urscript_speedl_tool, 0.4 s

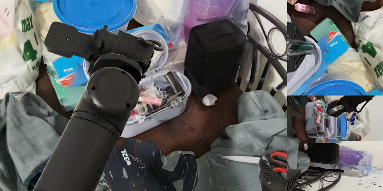R 241 637 380, -45 24 86, 88 -1 47, 108. L -83 688 583, -17 88 45, 32 -38 87, 26. Camera 782, 0 79 61, 100 0 0

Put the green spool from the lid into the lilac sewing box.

speedl(in_tool([0.000, 0.000, 0.000, 0.00, 0.00, 0.00]), a=5) # right
rq_move(0) # right
speedl(in_tool([0.001, 0.005, 0.008, -0.01, 0.00, 0.00]), a=5) # left
rq_move(228) # left
